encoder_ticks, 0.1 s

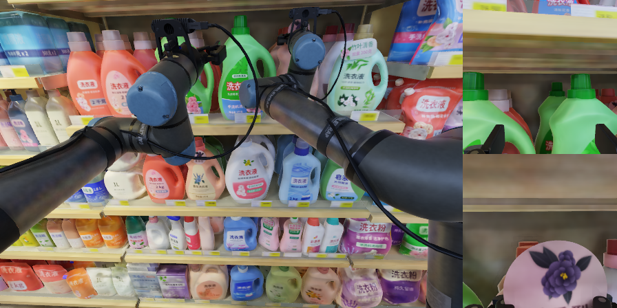R joints -60 -109 -63 1 56 -6, 769 -191 1408, 98 -10 17, -10 -99 1, 55. L joints -95 -76 -104 14 88 -1, 505 110 1387, 95 -13 27, -13 -99 0, 88. Camera -110 -5 1388, 88 7 -47, 6 -100 -3
1361,811,1334,2064,2684,1975,55,965,1189,863,2212,3054,2039,88

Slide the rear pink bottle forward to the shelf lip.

1361,813,1337,2067,2685,1974,15,965,1189,863,2212,3054,2039,88
